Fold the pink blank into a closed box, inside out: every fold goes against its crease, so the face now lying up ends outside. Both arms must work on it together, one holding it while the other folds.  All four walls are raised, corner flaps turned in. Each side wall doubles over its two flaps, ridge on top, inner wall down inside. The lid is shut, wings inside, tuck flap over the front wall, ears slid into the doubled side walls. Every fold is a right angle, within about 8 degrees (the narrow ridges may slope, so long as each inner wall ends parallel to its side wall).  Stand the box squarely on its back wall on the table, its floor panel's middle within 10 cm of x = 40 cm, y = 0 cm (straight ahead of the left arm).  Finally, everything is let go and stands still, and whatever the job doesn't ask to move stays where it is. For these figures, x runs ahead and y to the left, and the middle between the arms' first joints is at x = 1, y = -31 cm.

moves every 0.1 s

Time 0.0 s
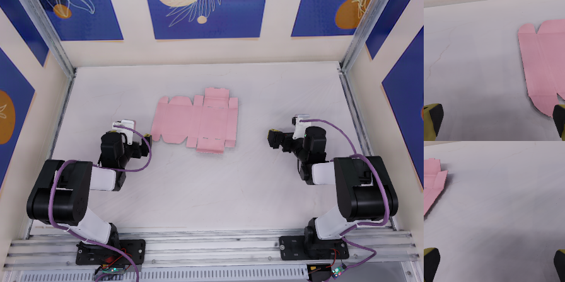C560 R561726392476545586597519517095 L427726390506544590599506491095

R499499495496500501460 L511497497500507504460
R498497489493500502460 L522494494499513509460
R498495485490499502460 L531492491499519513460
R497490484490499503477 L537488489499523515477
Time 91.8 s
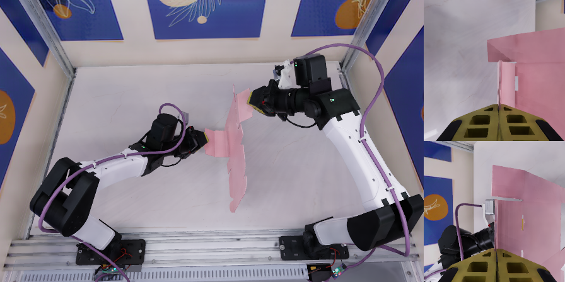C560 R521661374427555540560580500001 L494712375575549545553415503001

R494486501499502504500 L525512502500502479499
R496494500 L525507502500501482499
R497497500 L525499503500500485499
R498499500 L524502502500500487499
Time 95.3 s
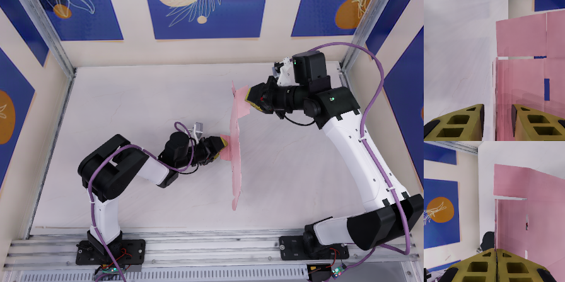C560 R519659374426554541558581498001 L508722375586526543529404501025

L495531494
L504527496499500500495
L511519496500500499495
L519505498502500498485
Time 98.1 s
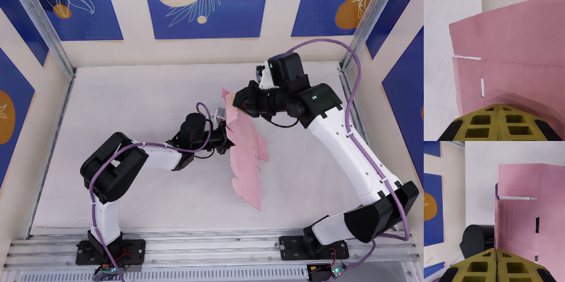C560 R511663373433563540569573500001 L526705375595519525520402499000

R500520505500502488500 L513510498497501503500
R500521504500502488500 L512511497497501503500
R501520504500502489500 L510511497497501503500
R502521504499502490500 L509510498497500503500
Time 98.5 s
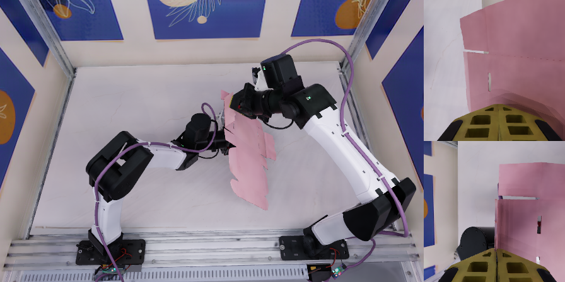C560 R510666373437566541572569501001 L529707375595520523520402499000

R502522504498502490500 L509508499497500502500
R501525503498501489500 L509508499497500502500
R501524502498501490500 L508508498497500502500
R502522502498501491500 L506507498497500502500
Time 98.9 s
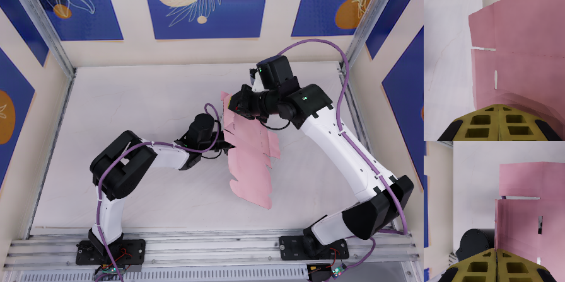C560 R509667374439568541575566501001 L531708375595520522521402500000

R503520502497501492500 L504505498498500502500
R503518502497501492500 L502504499
R503518502497501493500 L502505499
R503517501497501493500 L502505499498500502500
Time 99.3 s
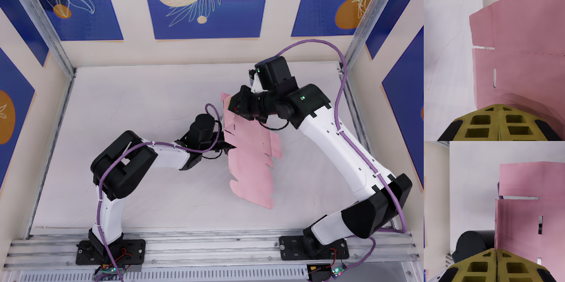C560 R509669374441570541576565500001 L532708375595520522521402500000

R503514500498501494500 L502505499498500502500
R502510499499501496500 L501505499
R502505499 L501504499
R502504500 L500503499
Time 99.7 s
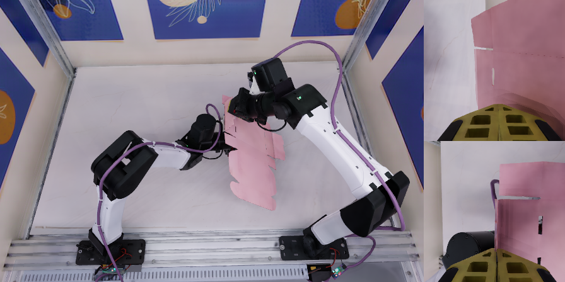C560 R510672374444572541579561499001 L532708374595522522522402501000

hold
hold
hold
hold
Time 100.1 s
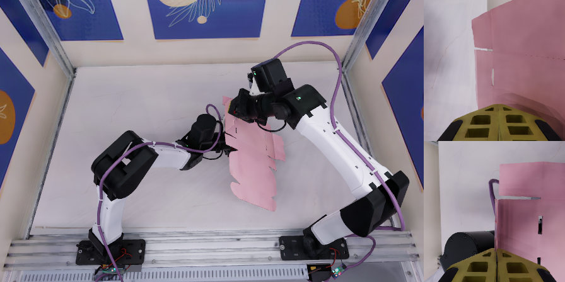C560 R510673374445573541579561499001 L532709374595522522522403502000

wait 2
R500498500
R500498500
R500498500
R500498500
R500498500
R500498501
R500498501
R500498501
R499498500
R499498500
R495510500500500497500 L497512500
R491523501500500494500 L493525500
R483533501500500494500 L486535500
R476537503501500495500 L479541499
R470532507502501498500 L472537499
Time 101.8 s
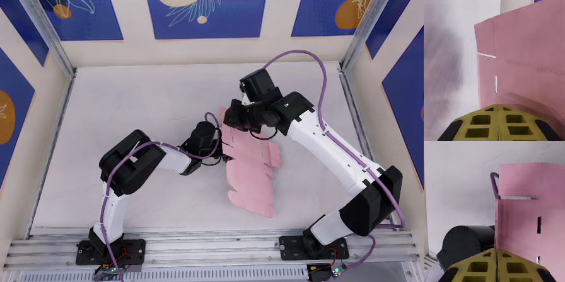C560 R506683371449578537584555499001 L530720373594525522525403505000

R465525509503502500500 L467528502503500498500
R466517510503502502500 L463517501504501497500
R468514510503503502500 L461510499505502497500
R477511510502503502500 L459502496506502498500
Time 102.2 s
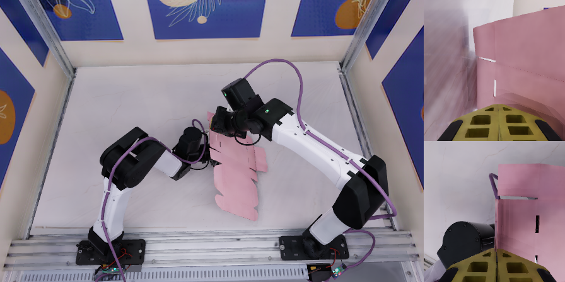C560 R497689372450578538584554500001 L519728375593526524525403507000

R484510509502503502500 L457497495506501499500
R490508508502503501500 L456491494506500500500
R492508506502503501500 L457481495508499499500
R493508505 L458471497510498499500
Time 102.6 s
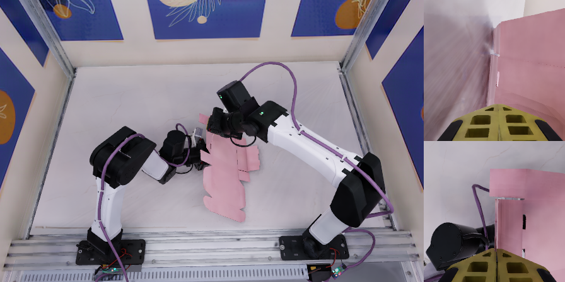C560 R496691373450577539584555500001 L505732374591530528528404510000

R494509505 L458471497510498499500
R497507505 L458474496509498500500
R498505505 L458478494507497502500
R500505505501501502500 L458481492506497503500
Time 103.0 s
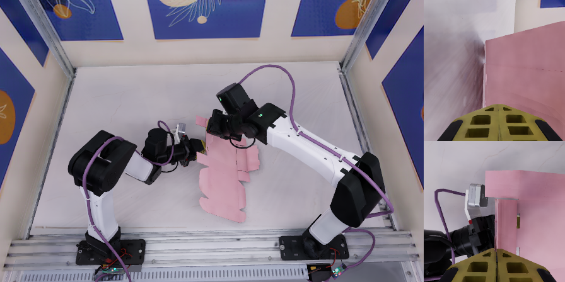C560 R496693373450577539584555500001 L494725376589527536527404505000

R503504505 L458483490504497504500
R505503504 L458486490503497504500
R506498504501501503500 L458489489502497505500
R519490505502501508500 L462492485501499509536
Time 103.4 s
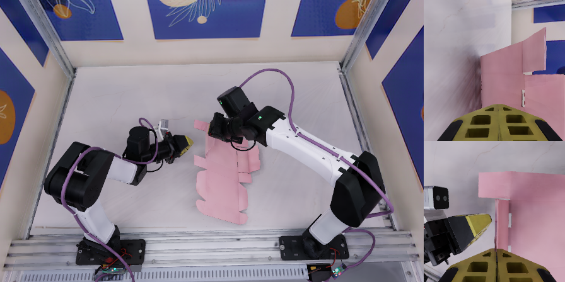C560 R497697373451579538584553498001 L479718377585528545530405502006

R531483505503501512500 L466494482499502514536
R534478504504500513500 L473498480498504515523
R532476503504498515500 L473502479496504516500
R530480501504496516500 L472502480495504517500
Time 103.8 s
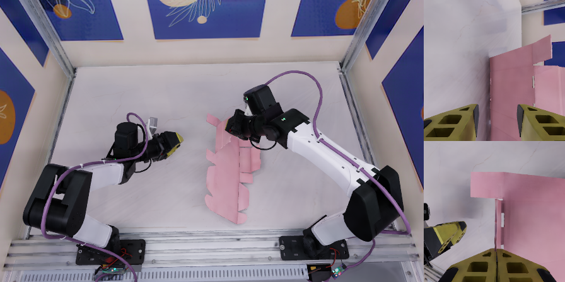C560 R511694374446574541579561494001 L470714374580538547543410501035

R527486500503495514500 L474500482496504516500
R527489499504495514500 L475497482497504516500
R521489498504494514500 L476499482497503515500
R520490498505494513500 L476501483497502515500
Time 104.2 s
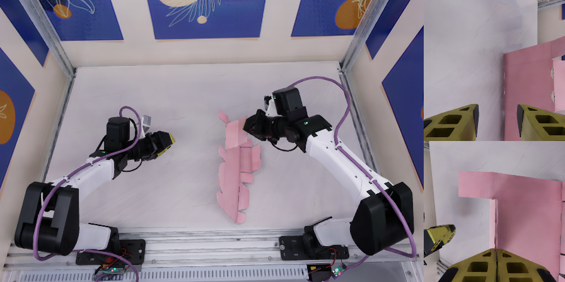C560 R522695374439568541572569492001 L464712372574550545555416502035

R515489499505494512500 L478501485497502513500
R506488499505494510500 L484501487498502509500
R499488499505494507500 L484499488498502508500
R495487499505495505500 L484497488499501508500
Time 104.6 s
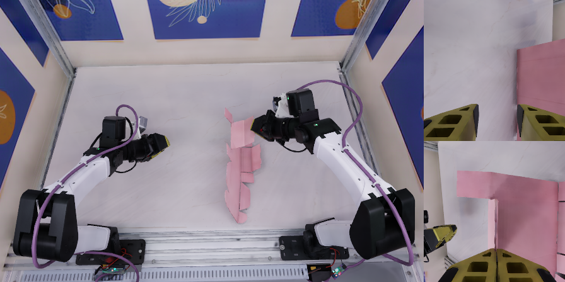C560 R526695374434564540567574493001 L460713370570558543562422503035

R495488499505496504500 L484493491500501508500
R496489499504496504500 L486492491501501508500
R497489500504497503500 L487494491500501507500
R498491500504497503500 L487495490500501507500
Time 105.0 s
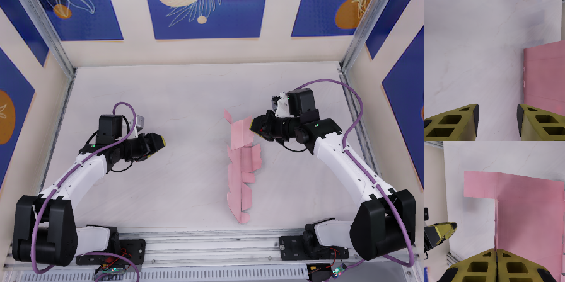C560 R525693374432561540566575496001 L457711369566562543568426503035

R499494501503499502500 L486494491500501506500
R500496501 L488493492501501505500
L491494493501501504500
L494495493
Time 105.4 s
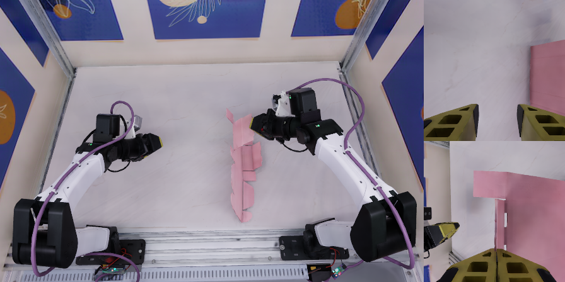C560 R525691374430559541564577499001 L454711368563565542571430503035

L495495493
L496494494
L496493495
L497494496
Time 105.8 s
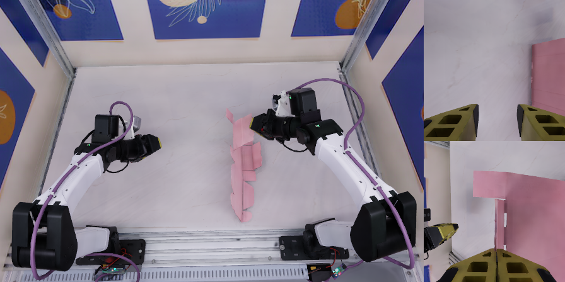C560 R525692374430559541564577499001 L453710367562566543572431502035

L498497498
L500500498
hold
hold
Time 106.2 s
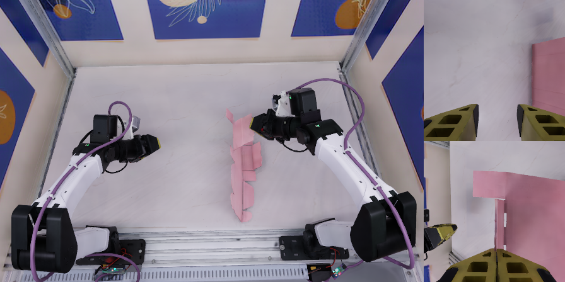C560 R525692374430559541564577499001 L453710367562566543572431502035

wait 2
R507502500499500503500
R513502501499500507500
R518502500500499511500
R516500499501498513500
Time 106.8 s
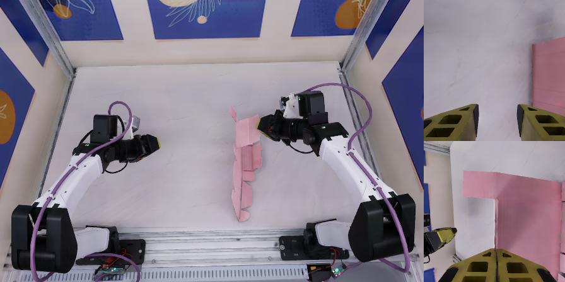C560 R531694375429556542560580494001 L453710367562566543572431502035

R512497497502496514500
R510495497503495515500
R510495497503494515500
R510496497503494515500
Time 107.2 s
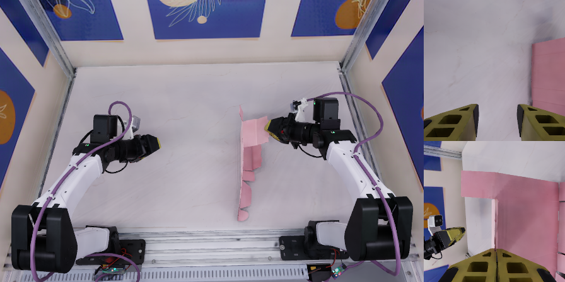C560 R538695375423547543549587494001 L453710367562566542572431502035

R510496498503494515500
R510500498503494515500
R504500498502494512500
R498501498501495508500
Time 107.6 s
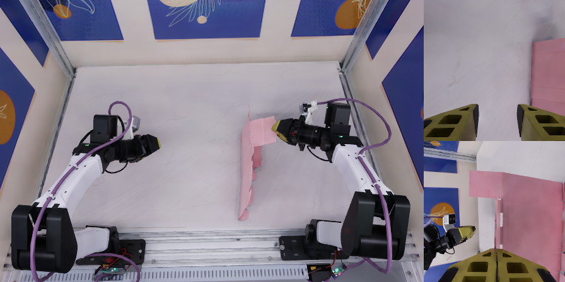C560 R543695375418536544539592497001 L453710367562566542572431502035

R494498498501495505500
R494499499500496504500
R486497499499496496500
R477494498498497488500
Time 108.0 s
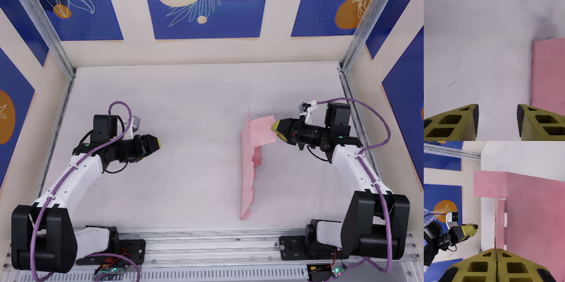C560 R542695374417534543538593499001 L453710367562566542572431502035

R469492499498498480500
R467490500498500476500
R471494500498503473500
R474498500497505471500
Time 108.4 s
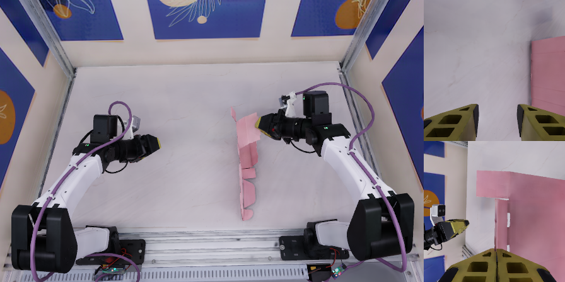C560 R528690374423550539556583504001 L453710367562566542572431502035

R474502500497506470500
R474506502497507470500
R473515503496509470500
R473519503495509471500
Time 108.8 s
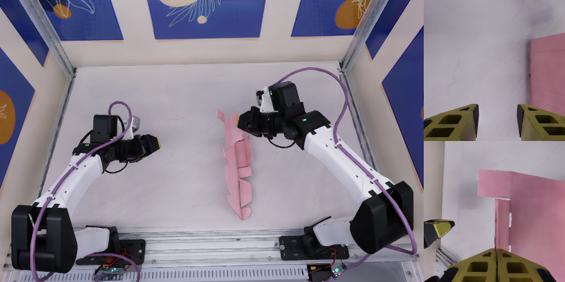C560 R514689373436567539574567507001 L453710367562566542572431502035

R483518503496509476500
R484520504497509478500
R482522504498509479500
R475523503499507480500
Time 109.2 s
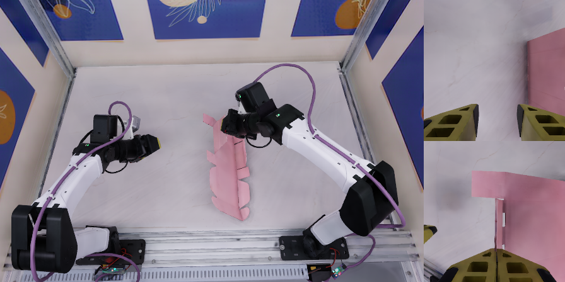C560 R504694373450577538585553504001 L453710367562566542572431502035

R473527502499506480500
R476530503500507480500
R479531504500507481500
R482535503500507480500
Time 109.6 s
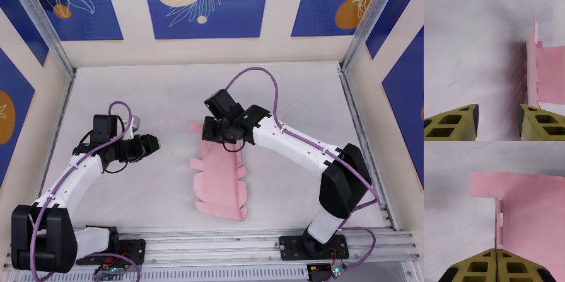C560 R492703373461584538592540504001 L453710367562566543572431502035

R485537502501506480500
R488536502501506480500
R495527501501506483500
R501523501501505485500
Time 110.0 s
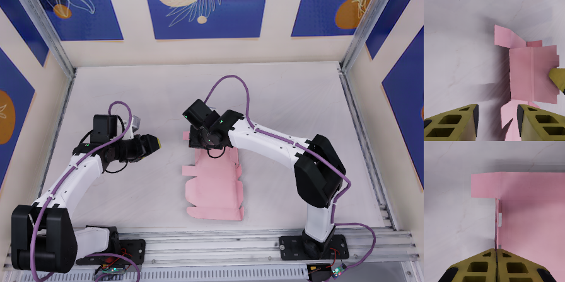C560 R486713374473588538596528503001 L453710367562566543572431501035

R506521501501505486500
R506521501501504486500
R504522500501504486500
R504519498501503487500
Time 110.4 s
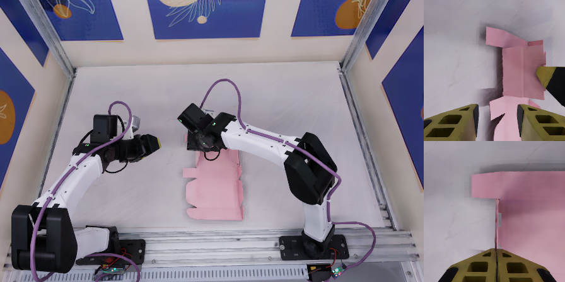C560 R485718374479590539598522502001 L453710367562566543572431501035

R505516498501503488500
R505514498501503489500
R505513499501503489500
R505513499501503489500
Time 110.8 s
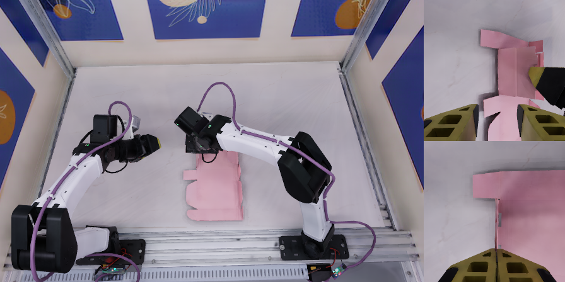C560 R485722374482590539598518502001 L453710367562566543572431501035

R505513499501503489500
R506510498501503490500
R507508498501503491500
R507506498501503492500
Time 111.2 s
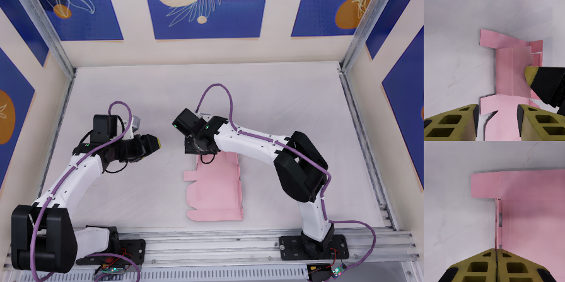C560 R484723374484590539599517502001 L453710367562566543572431501035

R507506498501502492500
R507506498501502492500
R507506498501502492500
R507505498500502493500
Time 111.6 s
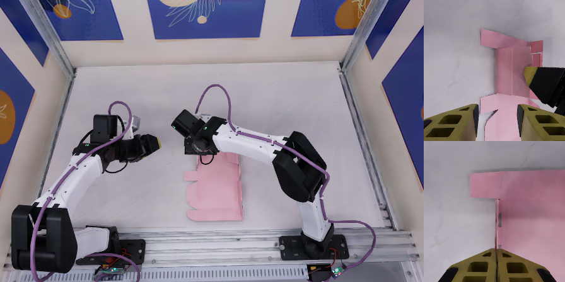C560 R485724374487591540599514501001 L453710367562566543572431501035

R506504498500502494500
R506502499500501496500
R504502499
R502502499
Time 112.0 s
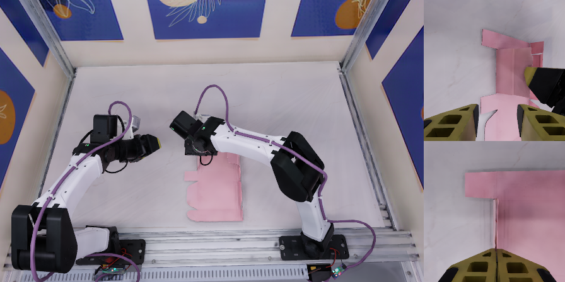C560 R486724374491591541600510500001 L453710367562566543572431501035

hold
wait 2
R499501499499500500530
R499501499499500500530
R499501499499500500520
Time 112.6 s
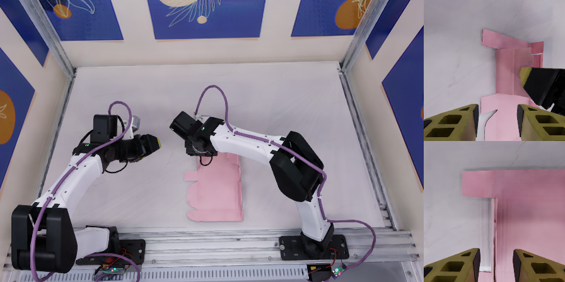C560 R486725374492591541600509500029 L453710367562566543572431501035

R499498500
R498497500
R498497500
R503485494500500503500
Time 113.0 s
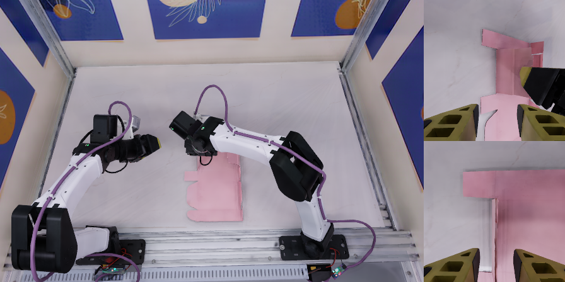C560 R486725374492591541600509500029 L453710367562566543572431501035

R509473488500500504500
R514461483500500506500
R512462485500500506500
R523467488500499507500
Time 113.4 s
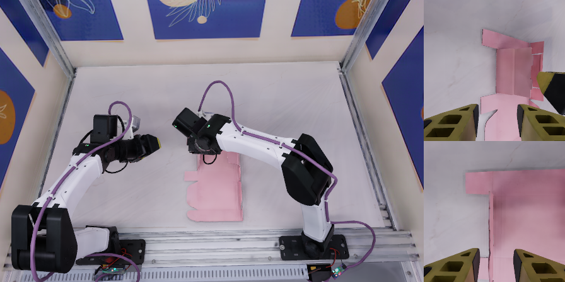C560 R489716372489590542599512499029 L453710367562566543572431502035

R534479490499499506500
R545484492498499505500
R534483499500499506500
R533480503501498508500 L509500501500500505500
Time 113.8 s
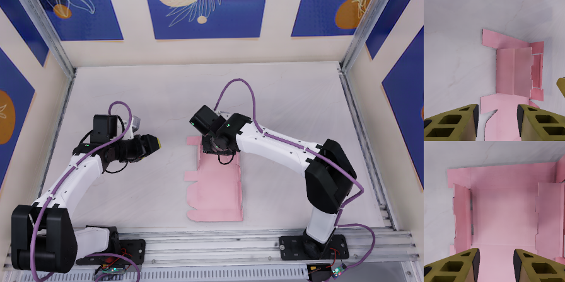C560 R500713369488591540599514497029 L453710367562566543572431502035

R533482501501497508500 L518501501500500510500
R540482500501497508500 L524501503500499515500
R529482503502497508500 L517498506501498513500
R528483502503496509500 L513495511502495515500
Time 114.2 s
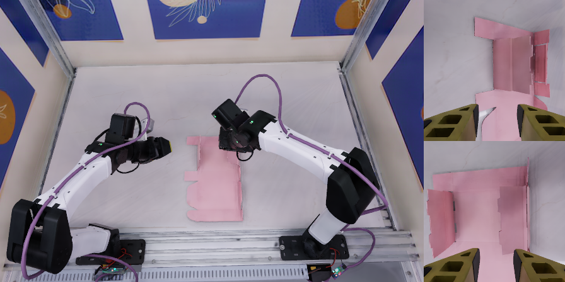C560 R512709369485591539598518496029 L461711365557572540578438499035

R530486500503495509500 L513496511501494517500
R539488499502496509500 L519497509501495519500
R528486502503496508500 L513498506500495516500
R526488502504495509500 L509500506500494517500
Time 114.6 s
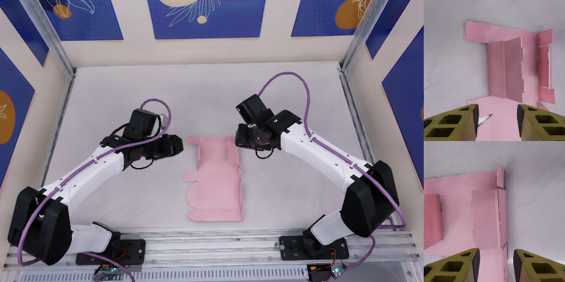C560 R524706370482590539597522494029 L469711367548578540586448497035

R526493500503494508500 L508501506499494518500
R531497499503495508500 L512499506500495518500
R527493501504495508500 L510499504500495516500
R515492501505494507500 L502498503500495513500
